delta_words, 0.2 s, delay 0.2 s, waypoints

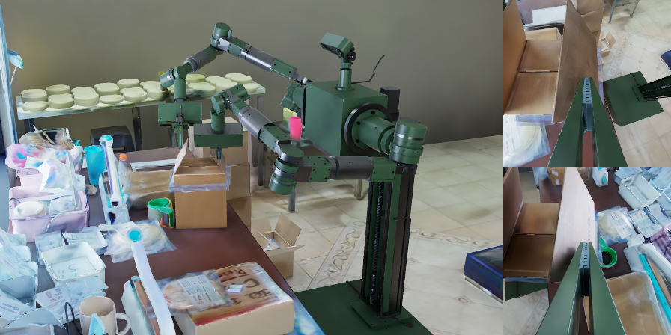R -249 610 1912, 4 76 -65, -100 0 -7, 0. L -109 610 1802, -4 76 64, 100 0 7, 0. Camera 868, 0 34 94, 100 0 0

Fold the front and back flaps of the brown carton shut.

R right 21 down 9 near 7 tipaway 0 L left 21 down 8 away 7 tipaway 0
